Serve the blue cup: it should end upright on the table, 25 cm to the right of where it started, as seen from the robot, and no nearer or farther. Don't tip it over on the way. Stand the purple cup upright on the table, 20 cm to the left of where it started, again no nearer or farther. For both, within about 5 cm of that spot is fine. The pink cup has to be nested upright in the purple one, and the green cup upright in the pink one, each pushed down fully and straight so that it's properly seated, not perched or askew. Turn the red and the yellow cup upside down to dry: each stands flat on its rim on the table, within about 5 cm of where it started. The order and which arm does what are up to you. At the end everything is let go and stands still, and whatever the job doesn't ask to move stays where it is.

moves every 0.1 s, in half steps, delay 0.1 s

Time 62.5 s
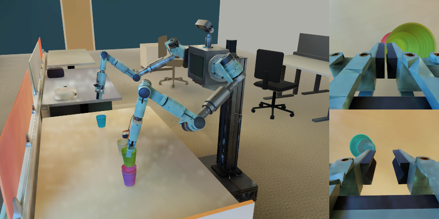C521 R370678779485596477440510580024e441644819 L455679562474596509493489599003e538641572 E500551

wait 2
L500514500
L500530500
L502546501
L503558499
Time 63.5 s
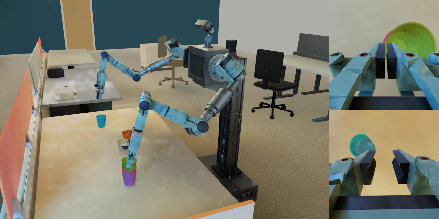C521 R370678779485596477440510580024e441644819 L454695562474596509493489599003e543647574 E500551

L502520501
L500514500
L500506500
hold
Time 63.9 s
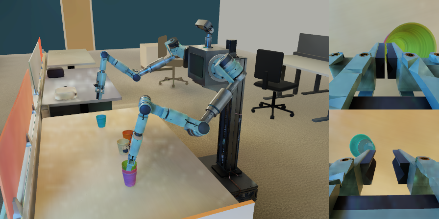C521 R370678779485596477440510580024e441644819 L454698562473596509493489599003e544649574 E500551

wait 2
L500500500500500500524
L500500500500500500524
L502500501500500500517
hold
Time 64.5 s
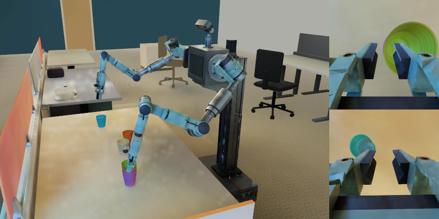C521 R370678779485596477440510580024e441644819 L454699561473596509493489599024e544649574 E500551

hold
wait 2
L500482500
L500464500
L497444508499500502500
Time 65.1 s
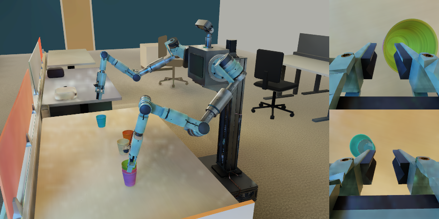C521 R370678779485596477440510579024e441644819 L455697562474596509493489599025e544649574 E500551

L496430518500500506500
L494456557499502519500
L494484592498504529500
L498502606497504533500
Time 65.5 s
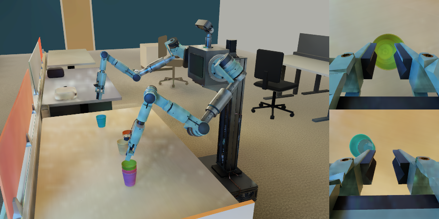C521 R370678779485596477440510580024e441644819 L453685570464593508495489599025e546651576 E500551

L497506607498502535500
L498508612497504537500
L498510612497504537500
L499524608499504538515
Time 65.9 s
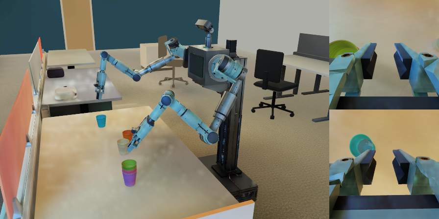C521 R370678779485596477440510580024e441644819 L451686594439579508501491600025e562669590 E500551

L499536604498504535515
L500546606498504535526
L501548603498502535518
L501550603500502534525
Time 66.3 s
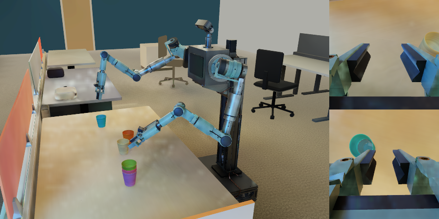C521 R370678779485596477440510580024e441644819 L450692617419559508506494600049e584681612 E500551

L500552600499504533516
L500560594499502533515
L501562592499502532508e563492578
L502562584501502528505e539490563
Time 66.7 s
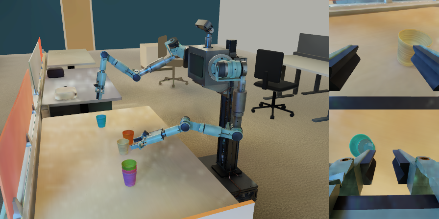C521 R370678779485596477440510580024e441644819 L449704637407535509509497600071e604684635 E500551

L499556572497504525500
L499542551498502516500
L499524532500500513500
L499508515500500506500
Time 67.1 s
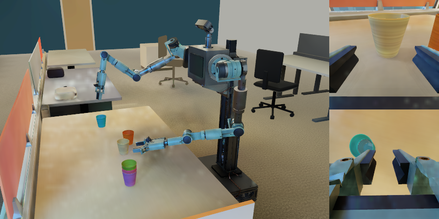C521 R370678779485596477440510580024e441644819 L449715651403521511511500599073e608682646 E500551

L501502504
hold
hold
hold
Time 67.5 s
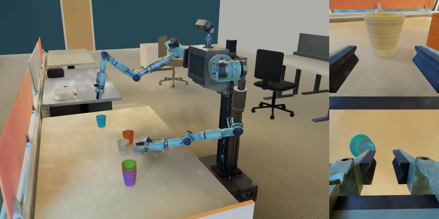C521 R370678779485596477440510580024e441644819 L449716652402519511511500599073e607682648 E500551

L485506499501500504500
L472514501501500509500
L456516503502500511500
L445518504502500513500
L443508505501500509500
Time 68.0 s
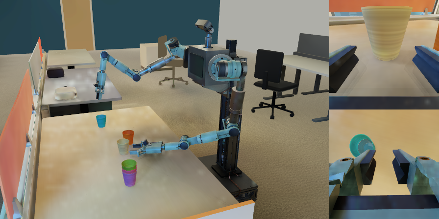C521 R370678779485596477440510580024e441644819 L442720652401513511511501599073e600683648 E500551

L445500506
L451498506
L458498504
L478498503e481500489
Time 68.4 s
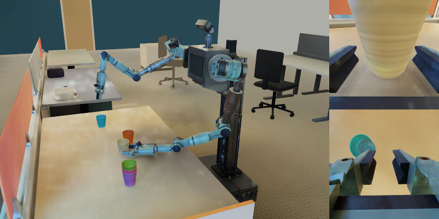C521 R370678779485596477440510580024e441644819 L431721653401510511511500599073e588684648 E500551

L494496500e496500488
hold
hold
hold
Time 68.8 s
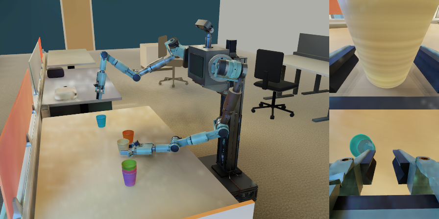C521 R370678779485596477440510580024e441644819 L429720654401510511511500599073e586684647 E500551

hold
L502500501500500500495
L502500501500500500495
L500498500500500500495
L500498500500500500493
L499500502500500500493
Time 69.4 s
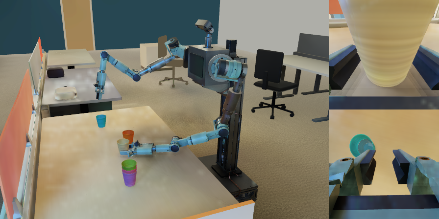C521 R370678779485596477440510580024e441644819 L429720654401510511511500599067e586684647 E500551

L500500500500500500493
L500498500500500500493
L500498500500500500495
L500500500500500500495
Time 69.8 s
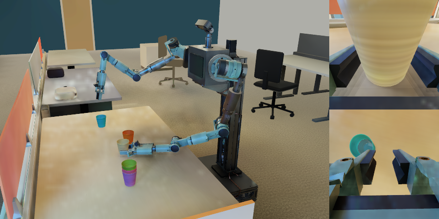C521 R370678779485596477440510580024e441644819 L429720654401510511511500599063e586684647 E500551

L500482500503500499507
L500464500
L500464500527498497500
L500464500550496497500
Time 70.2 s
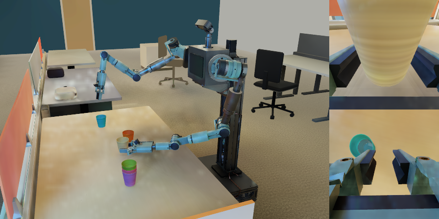C521 R370678779485596477440510580024e441644819 L429716653401510511510494599063e588684647 E500551

L500466500567494497500
L501466498581492493500
L500470500583494494500
L499474502583494494500
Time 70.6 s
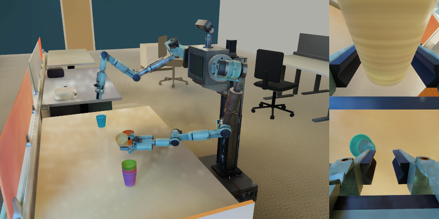C521 R370678779485596477440510580024e441644819 L429708653401508511505443582063e589684646 E500551

L500478500583494494500
L500482500585494495500
L500486500585496495500
L501488498583496494500
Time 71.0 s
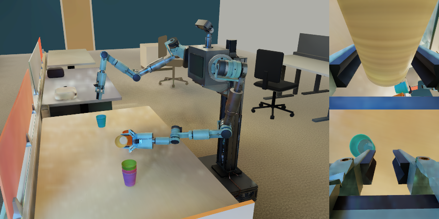C521 R370678779485596477440510580024e441644819 L429705654401505511498404529063e590685643 E500551

L500492500583496494500
L500496500584496492500
L500500500584498492500
L500500500585498495500e485496429
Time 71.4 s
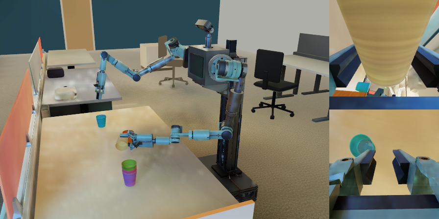C521 R370678779485596477440510580024e441644819 L429703654401503511493407464063e589685637 E500551

L499506502580498495500e481494419
L499510497579498494500
L501514498577500494500
L500518500574500495500
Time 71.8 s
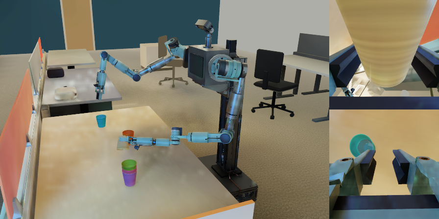C521 R370678779485596477440510580024e441644819 L429705654401500511490448415063e585684623 E500551

L498520499563500495500
L499520497555500496500
L500518500537500497500
L500516500522500499500
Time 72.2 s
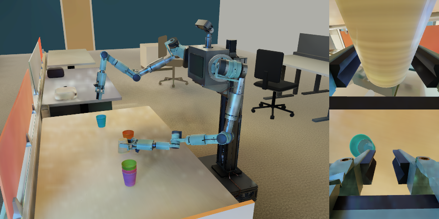C521 R370678779485596477440510580024e441644819 L429709654401499511489493401063e580682616 E500551

L500514500511500500500
L500514500
L500508500
hold
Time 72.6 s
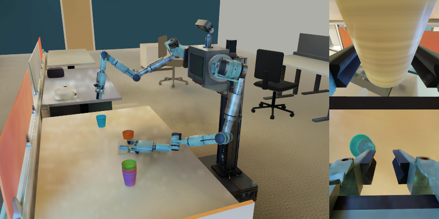C521 R370678779485596477440510580024e441644819 L429711654401498510490500401063e578682616 E500551

hold
hold
L500500500500500500514
L500500500500500500512
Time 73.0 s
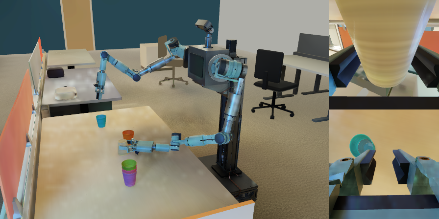C521 R370678779485596477440510580024e441644819 L429711654401498510490500401064e578681616 E500551

L500498500500500500510
hold
hold
hold
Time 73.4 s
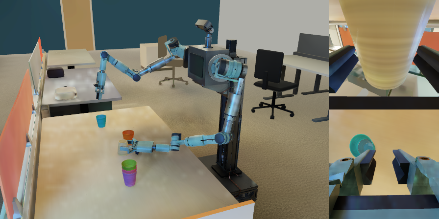C521 R370678779485596477440510580024e441644819 L429712654401498511489500401074e578682616 E500551

R510506489499504502500 L504486499
R521510478498508506500 L509474499
R538520460494512511500 L518454496
R551528448493518512500 L526438492
R564536436493522514500 L545446476
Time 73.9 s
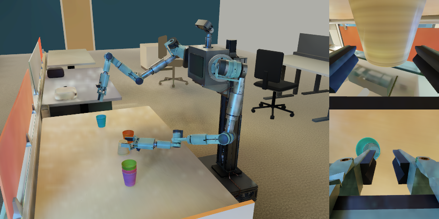C521 R376680773477594475446509584024e448652817 L432705653401498511489499401074e584682615 E500551

R571538428491524518500 L561456460
R574540425491524518500 L561468454
R572538424491524518500 L559482455
R574540425489520519500 L541486468
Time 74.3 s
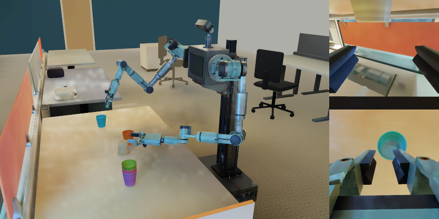C521 R390688758460588475463509592024e469668809 L443695646401498511489500401074e599681613 E500551

R574538425489516519500 L529490479
R576538425488508521507 L515496488
R573536427487500523507 L503500497
R573538429487490525512
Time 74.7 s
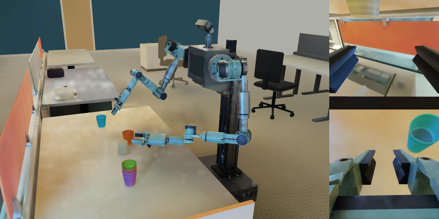C521 R405696741443577472470513595027e495679807 L449693641401498510490500401074e606680609 E500551

R573538429486482527509e591528578
R572538431483474528515e569520602
R570536432485466531511
R570536432484464532517
